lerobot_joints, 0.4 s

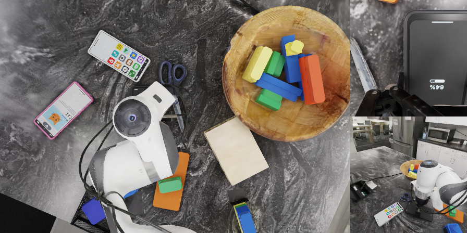R joints 11 12 19 -127 -6 139 19, 472 277 7, 0 0 -100, -25 97 0, 84. Camera 499 204 972, -1 -1 -100, 25 -97 0
{"j1.pos": 10.9, "j2.pos": 12.3, "j3.pos": 19.5, "j4.pos": -127.4, "j5.pos": -6.4, "j6.pos": 139.3, "j7.pos": 19.1, "grip.pos": 95}

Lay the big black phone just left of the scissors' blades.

{"j1.pos": 10.9, "j2.pos": 13.0, "j3.pos": 19.3, "j4.pos": -127.6, "j5.pos": -6.7, "j6.pos": 140.1, "j7.pos": 19.2, "grip.pos": 50}
